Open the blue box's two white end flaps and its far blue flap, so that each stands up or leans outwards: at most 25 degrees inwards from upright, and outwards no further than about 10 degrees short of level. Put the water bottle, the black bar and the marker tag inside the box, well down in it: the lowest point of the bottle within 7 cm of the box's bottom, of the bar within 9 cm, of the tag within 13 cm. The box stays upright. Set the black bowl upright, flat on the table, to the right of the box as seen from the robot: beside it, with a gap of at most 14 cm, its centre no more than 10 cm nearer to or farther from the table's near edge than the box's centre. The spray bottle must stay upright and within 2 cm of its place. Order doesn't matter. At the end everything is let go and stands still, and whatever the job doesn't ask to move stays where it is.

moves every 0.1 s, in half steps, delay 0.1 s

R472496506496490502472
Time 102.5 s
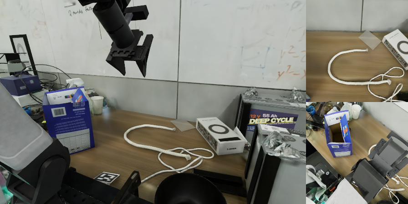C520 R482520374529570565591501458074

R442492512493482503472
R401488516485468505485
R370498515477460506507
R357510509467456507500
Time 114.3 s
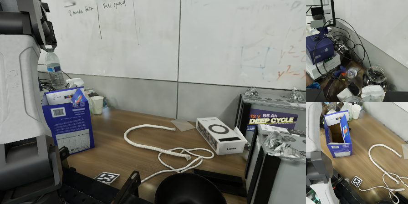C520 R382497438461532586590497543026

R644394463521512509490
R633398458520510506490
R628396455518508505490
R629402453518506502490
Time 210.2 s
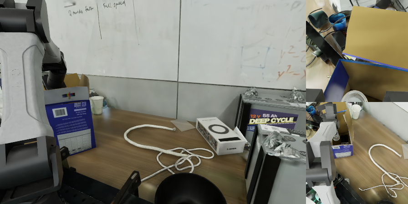C520 R380557421441563551566501575026

hold
hold
hold
hold
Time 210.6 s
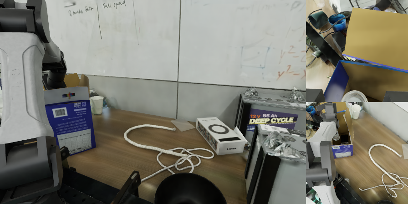C520 R380557421441563551566501575026

hold
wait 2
R502498501502502501514
R500498500502502501512
R502498501502502501512
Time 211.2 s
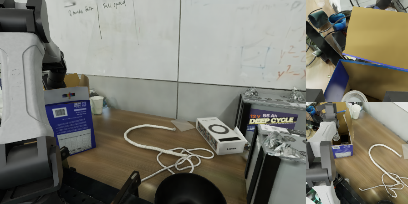C520 R380557420441563551566501575040

hold
hold
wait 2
R509474494
R516452487
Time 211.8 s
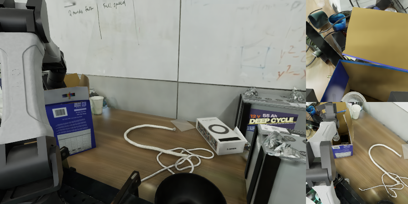C520 R380557421441563551566501575036

R525424476
R535402468498504499500
R546388452493514496500
R557386439490526493500
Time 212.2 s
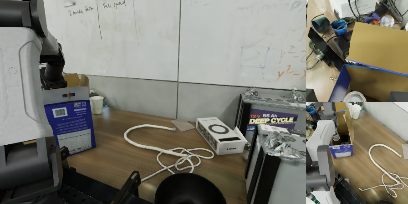C520 R381547418440561552566500575036

R569384428485538490500
R576382421483548486500
R584390416478554486500
R586398410478558486500
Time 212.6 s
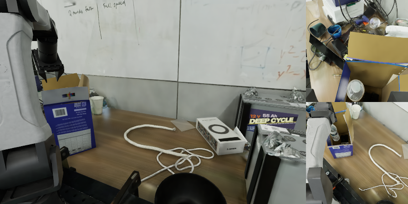C520 R389528410450564559577500564036

R597426404474558485507
R613450402471560486507
R629478403471560486500
R641494406472560488500
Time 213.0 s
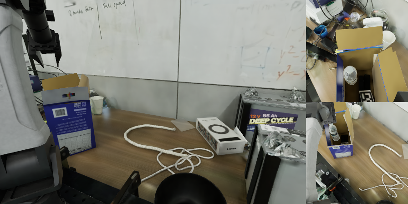C520 R402513396471571564591501541044

R650506407473560490500
R660520407472562491500
R657530404471560490500
R651534406469556492500
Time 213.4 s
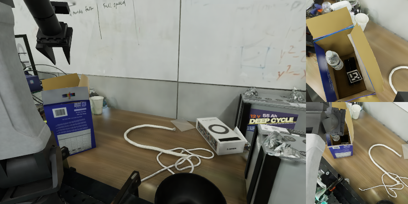C520 R423511385490576564599502513044

R647536405468550493500
R645540404468548493500
R639546402467542495500
R633550401466538497500
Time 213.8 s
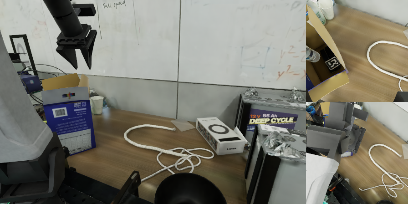C520 R446515374508582556599500485044

R627552402467532500500
R620552405468526501500
R612552406469522503500
R606552409470520506500
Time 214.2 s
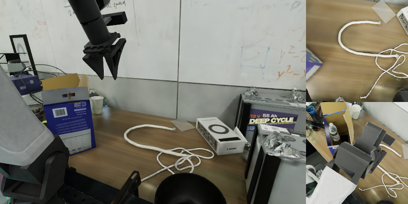C520 R469523362521589541593495463044

R600558410470520509500
R594566411469522511500
R583586414470526513500
R577598416470528516500
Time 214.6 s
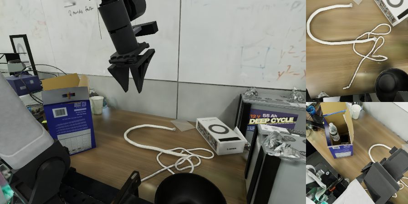C520 R487531348525593525584492446044

R566606421474532514500
R564604432479534510500
R556608437481538507500
R554610437482540505500
